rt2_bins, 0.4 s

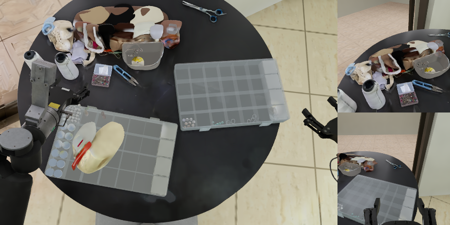R 359 -421 241, 88 38 -28, 39 -92 -1, 70. L 466 212 125, 81 -18 -56, -26 -96 -7, 70. Camera 151 0 857, 30 -8 -95, -2 -100 7

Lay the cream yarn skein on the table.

0 128 128 128 128 128 128 0 123 120 133 151 122 78 0
